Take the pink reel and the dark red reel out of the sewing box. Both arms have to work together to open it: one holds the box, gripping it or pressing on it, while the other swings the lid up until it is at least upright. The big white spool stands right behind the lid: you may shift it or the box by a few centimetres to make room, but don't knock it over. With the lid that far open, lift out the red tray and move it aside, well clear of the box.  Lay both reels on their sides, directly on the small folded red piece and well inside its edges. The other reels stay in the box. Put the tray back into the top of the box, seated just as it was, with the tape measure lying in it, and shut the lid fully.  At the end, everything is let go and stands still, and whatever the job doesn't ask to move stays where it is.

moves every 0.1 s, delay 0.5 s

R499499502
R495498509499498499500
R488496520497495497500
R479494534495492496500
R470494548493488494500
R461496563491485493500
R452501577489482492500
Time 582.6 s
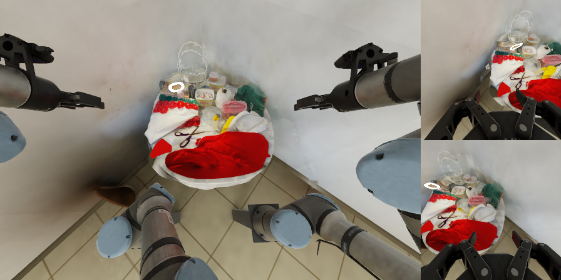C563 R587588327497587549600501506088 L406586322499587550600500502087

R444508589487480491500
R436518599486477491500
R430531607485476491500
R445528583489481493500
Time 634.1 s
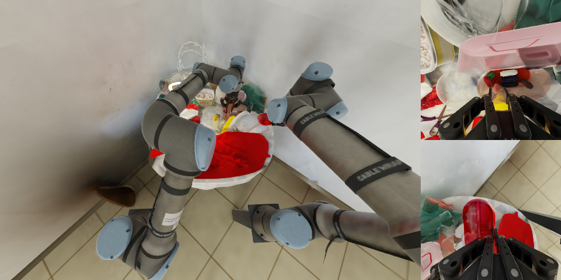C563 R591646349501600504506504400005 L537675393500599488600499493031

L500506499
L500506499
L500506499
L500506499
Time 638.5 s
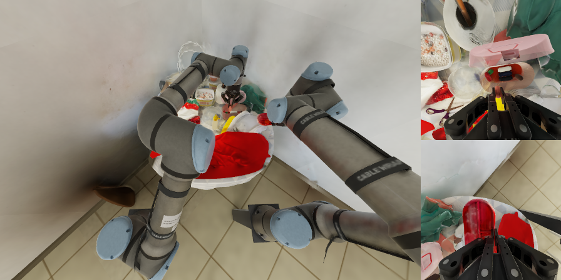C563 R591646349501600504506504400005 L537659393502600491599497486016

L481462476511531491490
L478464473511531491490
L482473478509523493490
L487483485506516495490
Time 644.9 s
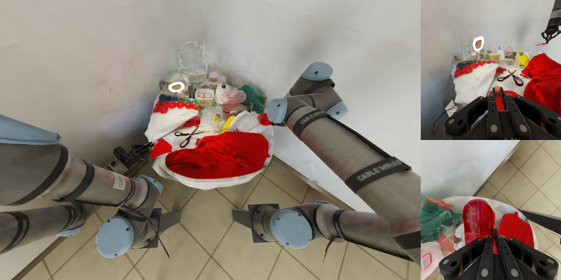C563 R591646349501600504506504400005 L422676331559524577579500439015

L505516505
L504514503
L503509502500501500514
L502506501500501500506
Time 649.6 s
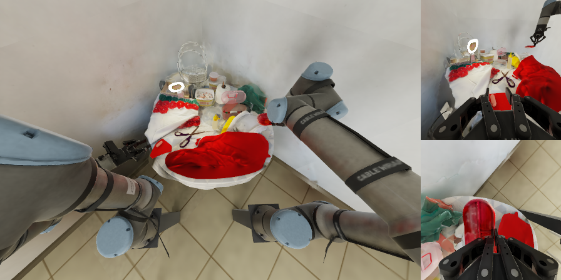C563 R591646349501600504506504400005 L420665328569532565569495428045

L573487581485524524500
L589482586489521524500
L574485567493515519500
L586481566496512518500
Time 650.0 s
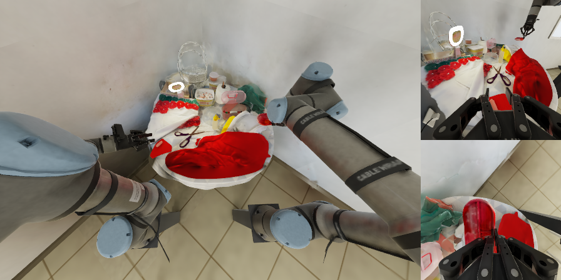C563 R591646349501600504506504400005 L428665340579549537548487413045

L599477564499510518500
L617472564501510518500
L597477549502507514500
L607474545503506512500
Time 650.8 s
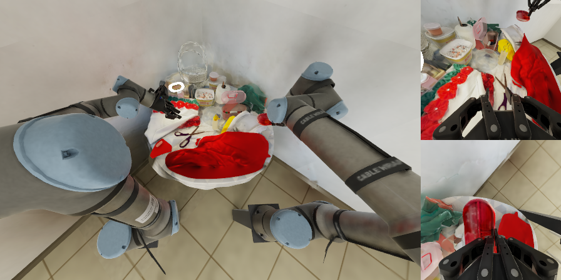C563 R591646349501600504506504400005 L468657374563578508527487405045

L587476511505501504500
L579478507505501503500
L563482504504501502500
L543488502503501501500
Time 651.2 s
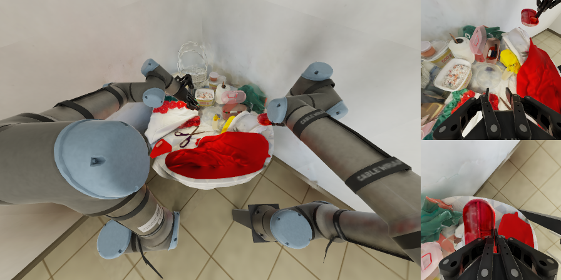C563 R591646349501600504506504400005 L494650383556582509524494403045

L525493501
L513497500
L506499500
L503499500
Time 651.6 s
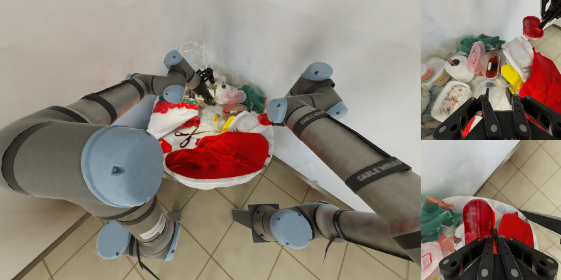C563 R591646349501600504506504400005 L514645386553584512524498403045

hold
hold
hold
hold
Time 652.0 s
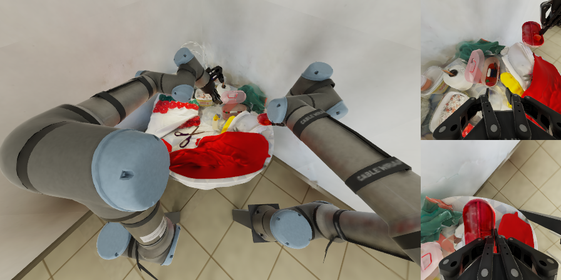C563 R591646349501600504506504400005 L520643386553584513523500403045

hold
L499501500499499501500
L500503501498498501500
L501506502496495503500
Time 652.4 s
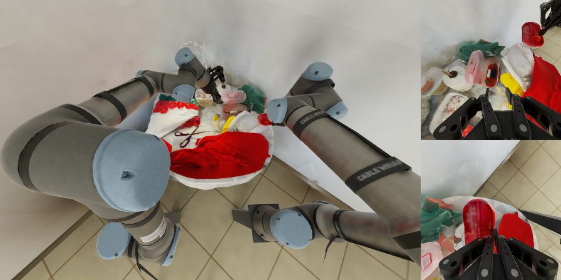C563 R591646349501600504506504400005 L521643386553584513523500403045

L503510503494492504500
L505513503492489506500
L506517504490486508500
L508520505488482510500
L509522505487479512500
L510525506487476513500
L510526506487473515500
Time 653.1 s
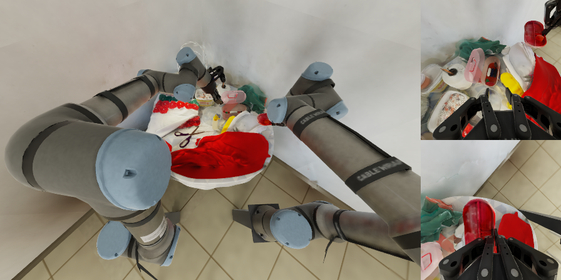C563 R591646349501600504506504400005 L521644386550586512527497404045

L511527506488471516500
L512527506489468518500
L512527506490466519500
L513526505492465520500
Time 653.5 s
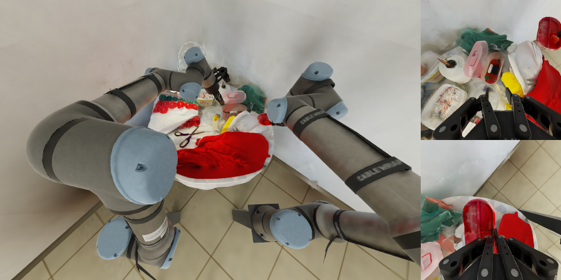C563 R591646349501600504506504400005 L522649388541591510542491410045

L513524505494464520500
L514522505497463521500
L514520504500463521500
L515518504503463521500
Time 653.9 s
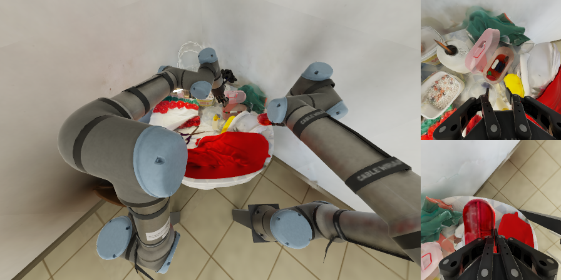C563 R591646349501600504506504400005 L525656389525596508565490424045

L515515503506464520500
L516513503509465519500
L517510503511466518500
L518507503513468517500
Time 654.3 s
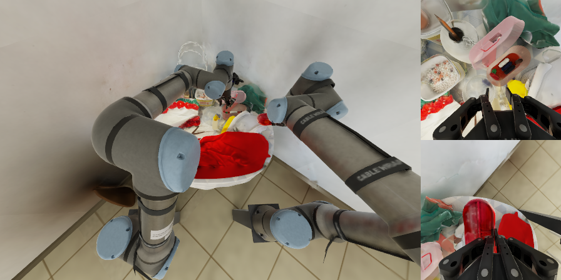C563 R591646349501600504506504400005 L528661390508599508583498445045

L518505502515470516500
L518503502516473514500
L518501501516475513500
L518500501516478511500
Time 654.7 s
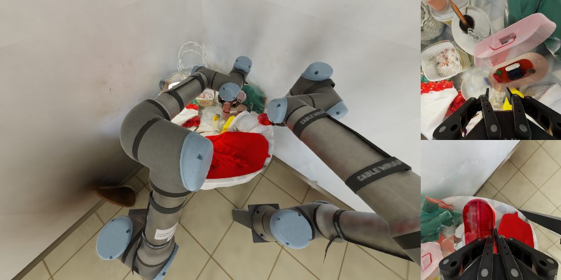C563 R591646349501600504506504400005 L531665391485598512596517476045

L517499500516481510500
L515499500515484508500
L513498500513487506500
L511498500510490505500
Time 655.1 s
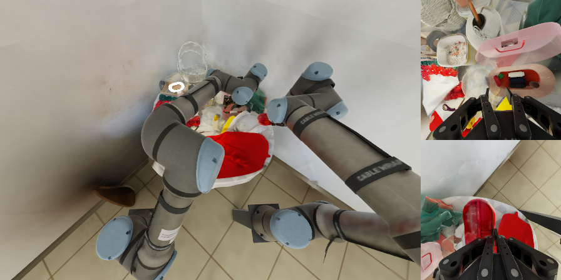C563 R591646349501600504506504400005 L535666392471594517595530500045

L509499500507493503500
L506499500505495502500
L504500499503497501500
L502500499
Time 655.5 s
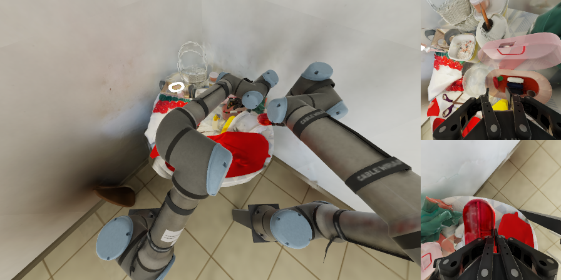C563 R591646349501600504506504400005 L539666392458588524590537522045

hold
hold
hold
hold
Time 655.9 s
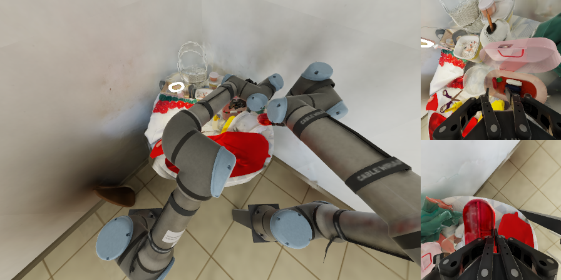C563 R591646349501600504506504400005 L541666392455585526588538529045

hold
hold
L497506502500500500476
L494511503499500500476
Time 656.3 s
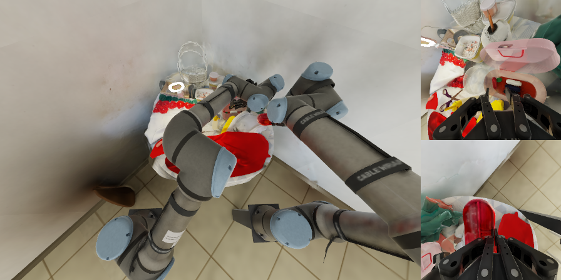C563 R591646349501600504506504400005 L541666392454585527588538530045

L492516505499499500476
L489519506
L488519507499499500492
L488519507
L489518506
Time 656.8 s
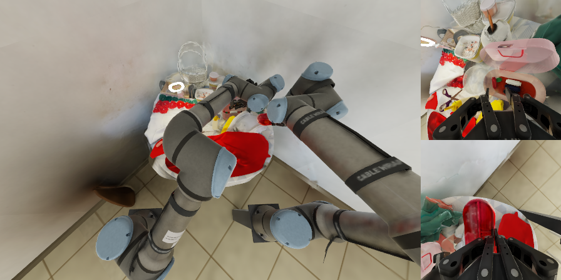C563 R591646349501600504506504400005 L541666392454585527588538530044

L489517506500499500500
L490516505
L491515505
L491513505
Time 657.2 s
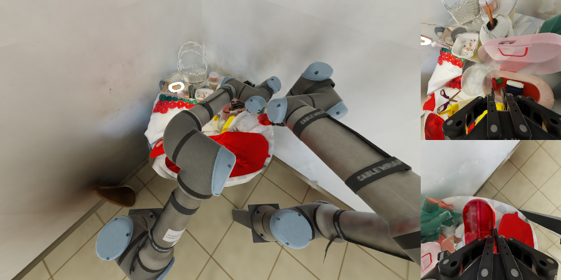C563 R591646349501600504506504400005 L539671393454585526587538531021

L492512504
L493510504499499500500
L494508503
L495507503
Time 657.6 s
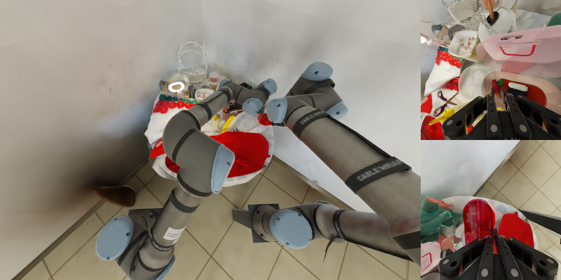C563 R591646349501600504506504400005 L537674394454585526587538531021

L495507503
L495506503
L496505503
L496506502
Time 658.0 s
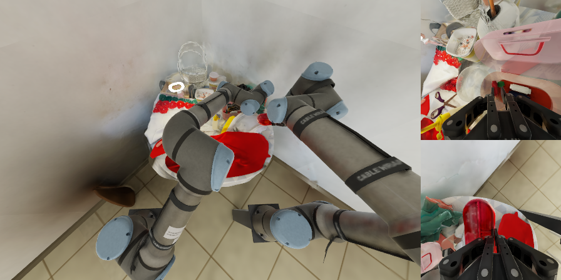C563 R591646349501600504506504400005 L535677395454585525587538532021

L496505502
L496505502
L496505502
L496504502
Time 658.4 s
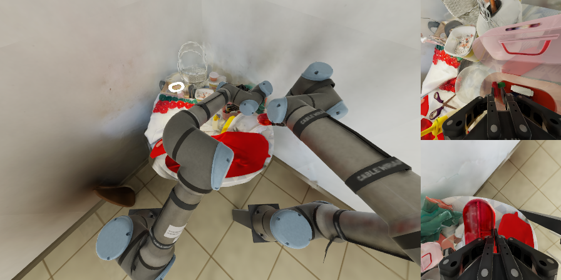C563 R591646349501600504506504400005 L534679396454585525587538532021

L496504501
L497503501
L497503501
L497503501
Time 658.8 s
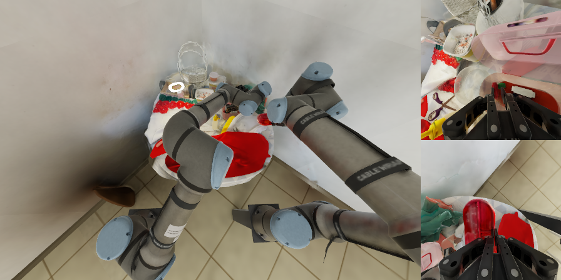C563 R591646349501600504506504400005 L534680396454585525587538532021

L497504502
L497504502
L497504502
L497504502
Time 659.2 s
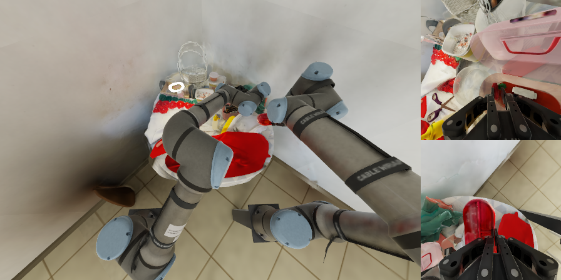C563 R591646349501600504506504400005 L533681396454585525587538532021

L497504501
L497503501
L497502501
L498501501
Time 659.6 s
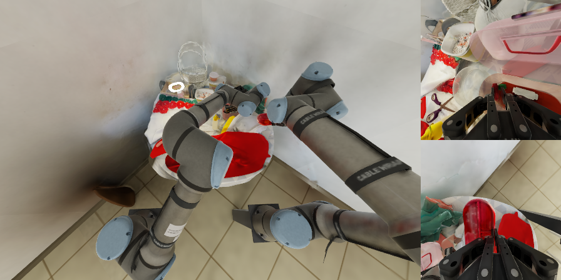C563 R591646349501600504506504400005 L533682396454585525587538532021

L498501501
hold
hold
hold
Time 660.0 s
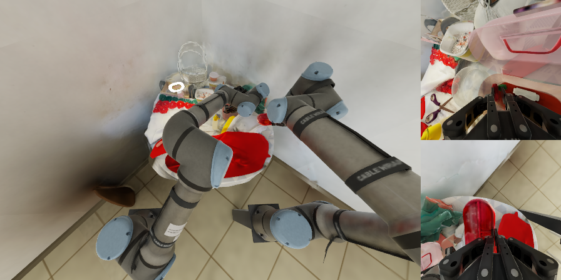C563 R591646349501600504506504400005 L532682397454585525587538532021

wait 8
L498505501
L497505501
L497506502
L497505502
L497504502500500500478
L497504501500500500478
L498503501500500500478
L498502501
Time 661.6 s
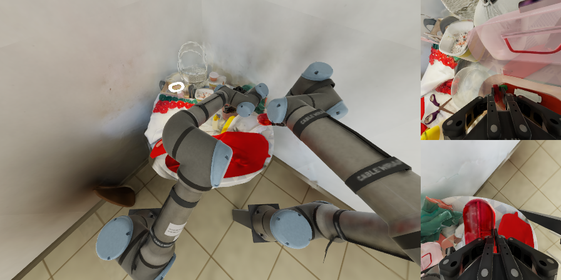C563 R591646349501600504506504400005 L532684397454585524587538532021

L499501500500500500485
L499501500500500500485
L499501500500500500485
hold
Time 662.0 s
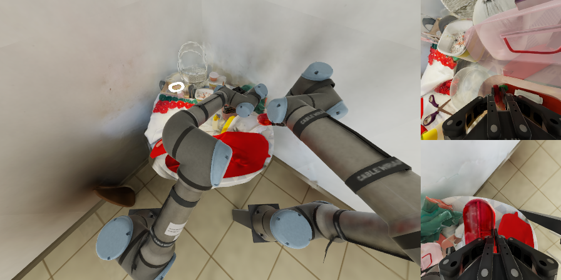C563 R591646349501600504506504400005 L531684397454585525587538532014

hold
hold
hold
hold
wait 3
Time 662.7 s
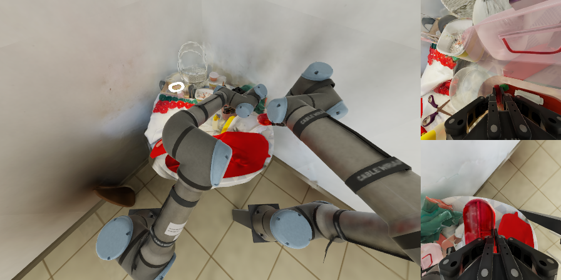C563 R591646349501600504506504400005 L531685397454585525587538532014

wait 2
L500499500
L500498500
L501497500
L501496500
L501495500
L501495500
L501496500
L501496501
L501496501
L501496501
L501496501
L501497501
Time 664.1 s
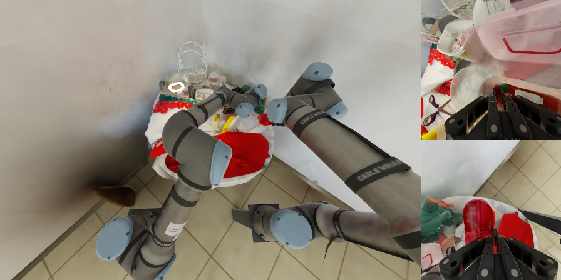C563 R591646349501600504506504400005 L531685397454585524587538532014

L501497500
hold
hold
hold
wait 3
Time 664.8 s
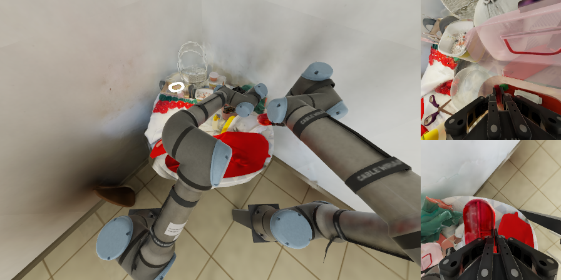C563 R591646349501600504506504400005 L531684398454585525587538532014

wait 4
L500496500
L501491500
L502478499
L504465499
L506449498
L507437497
L506435496500506499490
L504436496499512497490
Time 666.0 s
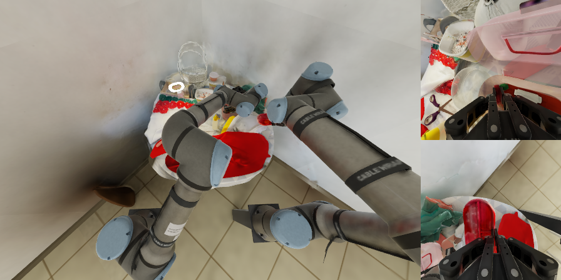C563 R591646349501600504506504400005 L531683397454585524587538532014

L500441492498517496490
L497445488498521495490
L492450481498523494490
L489452476498524494490
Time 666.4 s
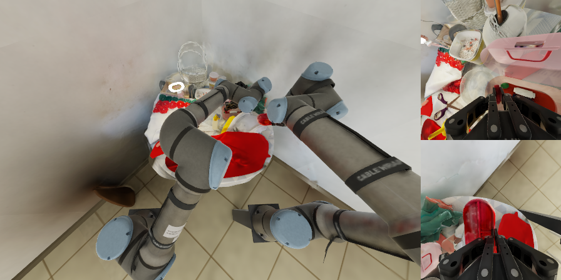C563 R591646349501600504506504400005 L532671397454585524587538531014

L485455468498525494490
L483458462498525494490
L486469469498519495490
L490479478499513497490
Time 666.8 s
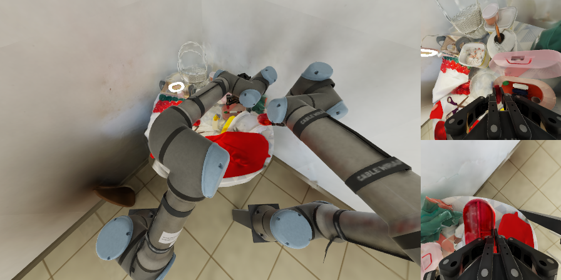C563 R591646349501600504506504400005 L533657394461587529592535518014

L493488488499507498490
L496494495500503499490
L498497498
L498498500
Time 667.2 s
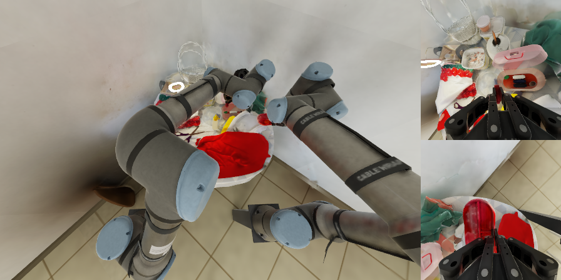C563 R591646349501600504506504400005 L530647388471589534595531500014

hold
hold
hold
hold
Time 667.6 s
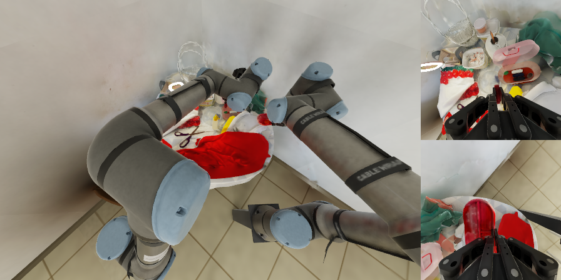C563 R591646349501600504506504400005 L528644383476590535595529492014

hold
hold
L499501500500501501490
L493502500498502501490
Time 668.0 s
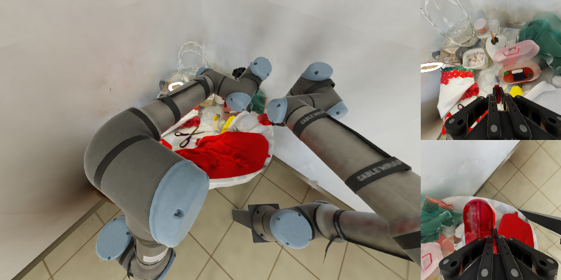C563 R591646349501600504506504400005 L528643383476590536595529492014

L483504500497504502490
L471507499495506503490
L458510497493509504490
L447512496491512505490
L436515493489514506490
L427517490487517506490
L419520485485519506490
L413522480484520505490
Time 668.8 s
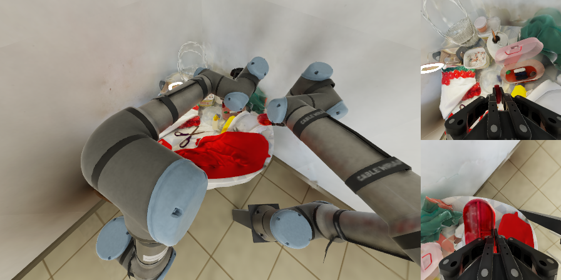C563 R591646349501600504506504400005 L523644384475591534594530488014

L409524474483522505490
L407526468482523504490
L406528462482525503490
L408529456482526501490
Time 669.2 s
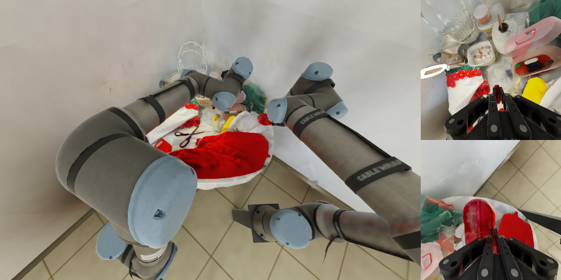C563 R591646349501600504506504400005 L507648382474592528590533473014

L411530450482526500490
L415531445483526499490
L421531441483526498490
L427531438484526497490
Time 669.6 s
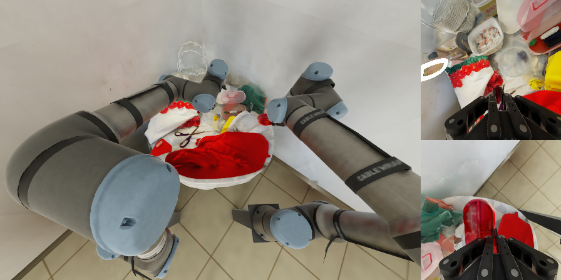C563 R591646349501600504506504400005 L485654376475595519582532452014

L434530437485525496490
L442529437487524495490
L449528439488523494490
L457526442490521494490
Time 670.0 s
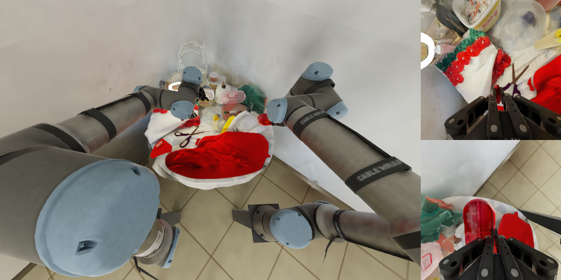C563 R591646349501600504506504400005 L463661365478597510569523432014

L464524446491519494490
L471521452493517494490
L477518458494514495490
L483514466496511496490
